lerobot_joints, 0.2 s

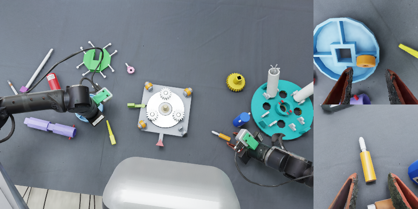R joints -5 110 -54 -63 -18 25, 328 -231 28, 41 64 -65, 85 -53 1, 32. L joints -20 131 -57 27 86 -35, 365 273 56, 7 6 -100, -64 -76 -9, 36. Camera 159 23 1027, 26 3 -96, 10 -99 0
{"right_j1.pos": -4.5, "right_j2.pos": 110.2, "right_j3.pos": -54.1, "right_j4.pos": -63.3, "right_j5.pos": -18.0, "right_j6.pos": 25.2, "right_grip.pos": 39, "left_j1.pos": -20.2, "left_j2.pos": 130.6, "left_j3.pos": -57.3, "left_j4.pos": 27.0, "left_j5.pos": 85.9, "left_j6.pos": -35.1, "left_grip.pos": 43}

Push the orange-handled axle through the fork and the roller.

{"right_j1.pos": -4.6, "right_j2.pos": 112.2, "right_j3.pos": -55.5, "right_j4.pos": -62.9, "right_j5.pos": -17.9, "right_j6.pos": 25.0, "right_grip.pos": 39, "left_j1.pos": -20.4, "left_j2.pos": 129.7, "left_j3.pos": -59.2, "left_j4.pos": 24.7, "left_j5.pos": 83.9, "left_j6.pos": -34.4, "left_grip.pos": 42}
